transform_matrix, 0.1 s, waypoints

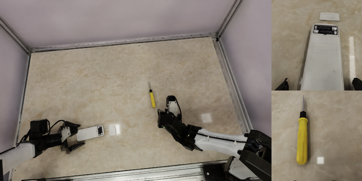R 293 -152 45, 75 20 -63, 3 -96 -26, 34. L 223 259 16, 20 -80 -57, -97 -25 1, 85. Camera 53 -12 896, 39 -2 -92, -9 -100 -2
right matrix: 0.657 0.032 0.753 0.293 -0.179 -0.964 0.197 -0.152 0.732 -0.264 -0.628 0.045; gripper: 0.034
left matrix: 0.153 -0.967 0.203 0.223 -0.548 -0.254 -0.797 0.259 0.823 0.011 -0.569 0.016; gripper: 0.085

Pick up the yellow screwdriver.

right matrix: 0.602 0.057 0.796 0.303 -0.243 -0.937 0.250 -0.142 0.761 -0.344 -0.551 0.074
left matrix: 0.152 -0.968 0.198 0.223 -0.545 -0.249 -0.801 0.258 0.825 0.013 -0.565 0.017
